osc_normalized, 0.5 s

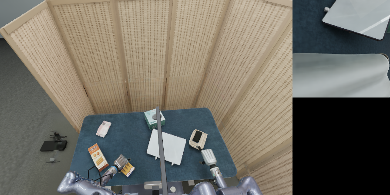R 321 -358 158, 34 55 -76, 87 12 48, 100, tips -31 73 135, -39 161 137, -45 75 100, -54 73 77, -71 74 70. L 295 238 38, -4 -6 -100, 80 -61 1, 98, tips -1 74 137, 9 159 147, 22 79 88, 35 79 70, 53 83 64. Camera -86 28 1276, 68 1 -74, -2 -100 -3

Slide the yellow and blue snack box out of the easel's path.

[0.000, 0.000, 0.000, 0.000, 0.000, 0.000, -1.00, 0.000, 0.000, 0.000, 0.000, 0.000, 0.000, 0.000, 0.000, 0.000, 0.000, 0.000, 0.000, 0.000, 0.000, 0.000, 0.004, -0.004, -0.078, 0.000, 0.000, 0.000, -1.00, 0.000, 0.000, 0.000, 0.000, 0.000, 0.000, 0.000, 0.000, 0.000, 0.000, 0.000, 0.000, 0.000, 0.000, 0.000]
